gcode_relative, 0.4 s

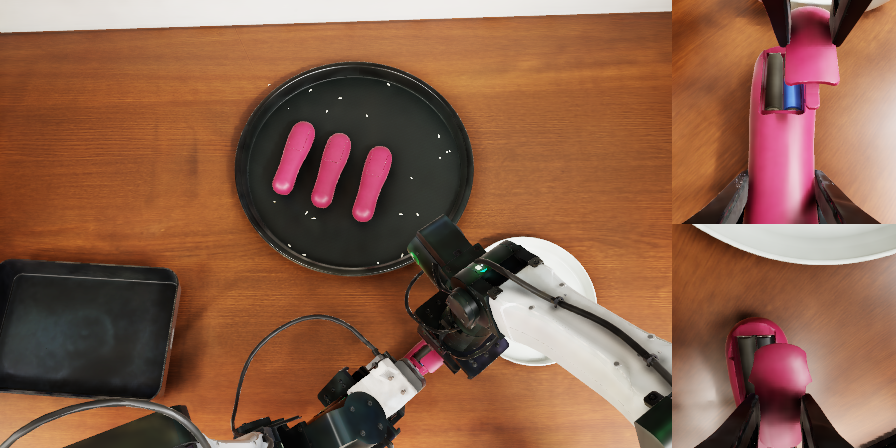R 196 -77 61, -11 13 -98, -77 -63 0, 21. L 157 -10 29, 52 -57 -64, -76 -65 -3, 31. Camera 29 37 925, 37 3 -93, 0 -100 -3

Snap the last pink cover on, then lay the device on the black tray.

T1 G91 G1 X-0.1 Y-1.0 Z-0.7 A-0.3 B0.1 C0.0 S8.1
T2 G91 G1 X0.0 Y0.0 Z0.4 A0.0 B-0.1 C0.0 S17.6
